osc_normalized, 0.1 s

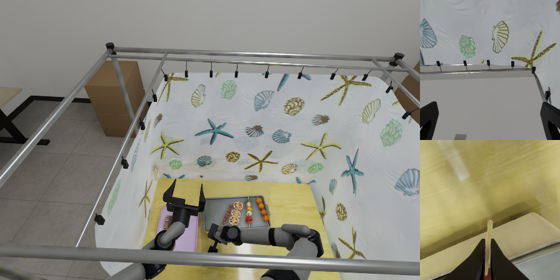R 340 -25 75, 23 5 -97, 33 94 13, 4. L 324 100 578, 99 -8 13, 7 99 10, 89. Camera -65 16 1212, 69 2 -72, 6 -100 2

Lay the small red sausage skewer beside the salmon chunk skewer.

[0.000, 0.000, 0.000, -0.003, 0.002, 0.001, 1.00, 0.000, 0.000, 0.000, 0.000, 0.000, 0.000, -0.98]
